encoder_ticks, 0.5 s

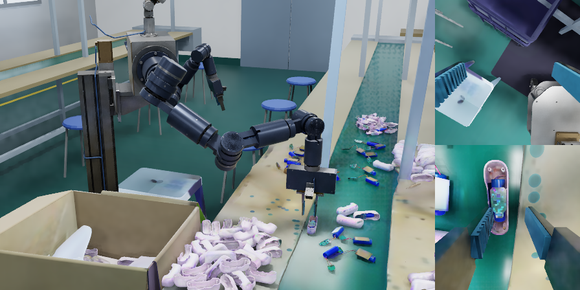R joints 146 -58 51 57 49 -96 -52, 530 -601 55, 1 0 -100, -87 49 0, 33. L joints -107 -76 116 -134 -16 129 -36, 463 435 153, 28 2 -96, 1 -100 -2, 91. Torso joints 567. Base. Camera -112 -2015 852, 21 92 -34, 98 -22 0
3706,1391,2631,2692,2608,951,1454,33,825,1184,3363,520,1867,3514,1639,91,567,0,0,2048

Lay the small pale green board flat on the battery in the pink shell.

3683,1408,2650,2796,2616,895,1512,34,825,1184,3363,520,1867,3514,1639,91,567,0,0,2048
